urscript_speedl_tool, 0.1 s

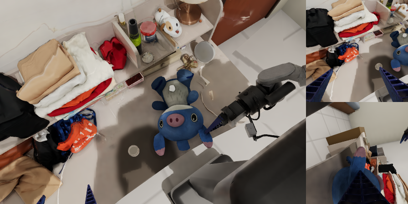R 202 728 135, -75 26 -61, -36 -93 4, 0. L -204 509 -51, -18 58 79, 98 2 21, 103. Camera 854, 0 94 33, 100 0 0

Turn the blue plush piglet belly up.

speedl(in_tool([0.004, -0.029, -0.014, 0.00, 0.00, 0.00]), a=5) # right
rq_move(255) # right
speedl(in_tool([0.000, 0.000, 0.000, 0.00, 0.00, 0.00]), a=5) # left
rq_move(0) # left
